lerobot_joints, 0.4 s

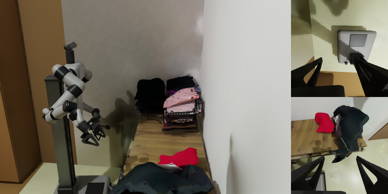R joints 36 43 82 -119 33 63 -48, 312 -620 238, 76 -20 -62, -26 -97 -1, 89. L joints 49 26 5 -112 10 55 -2, 154 247 -222, 6 -1 -100, 0 -100 1, 89. Torso joints 699. Base. Camera 522 -1827 919, 2 94 -34, 100 -3 0
{"right_j1.pos": 36.5, "right_j2.pos": 43.3, "right_j3.pos": 82.1, "right_j4.pos": -118.5, "right_j5.pos": 32.8, "right_j6.pos": 63.2, "right_j7.pos": -47.6, "right_grip.pos": 99, "left_j1.pos": 48.7, "left_j2.pos": 26.3, "left_j3.pos": 4.7, "left_j4.pos": -112.0, "left_j5.pos": 10.2, "left_j6.pos": 54.8, "left_j7.pos": -1.5, "left_grip.pos": 99, "t1.pos": 699.3, "forward.pos": 0.0, "left.pos": 0.0, "turn_left.pos": 0.0}

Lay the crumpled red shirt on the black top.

{"right_j1.pos": 36.5, "right_j2.pos": 43.3, "right_j3.pos": 82.1, "right_j4.pos": -118.5, "right_j5.pos": 32.8, "right_j6.pos": 63.2, "right_j7.pos": -47.6, "right_grip.pos": 99, "left_j1.pos": 48.7, "left_j2.pos": 26.3, "left_j3.pos": 4.7, "left_j4.pos": -112.0, "left_j5.pos": 10.2, "left_j6.pos": 54.8, "left_j7.pos": -1.5, "left_grip.pos": 99, "t1.pos": 699.3, "forward.pos": 20.2, "left.pos": -0.9, "turn_left.pos": 1.1}
